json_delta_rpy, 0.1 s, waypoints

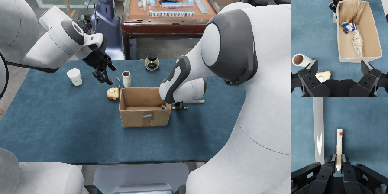R 453 -209 24, 1 -4 -100, -100 -5 -1, 9. L 468 115 237, -1 -54 -84, -100 2 0, 84. Camera -85 -18 779, 62 -2 -78, -1 -100 2

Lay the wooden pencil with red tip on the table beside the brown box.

{"right": {"position": {"x": 0.2, "y": 0.0, "z": -0.2}, "rotation": {"roll": -0.2, "pitch": -0.1, "yaw": -0.1}, "grip": 0.03}, "left": {"position": {"x": 0.6, "y": 0.0, "z": -0.2}, "rotation": {"roll": 0.4, "pitch": -0.1, "yaw": 0.0}, "grip": 1.00}}
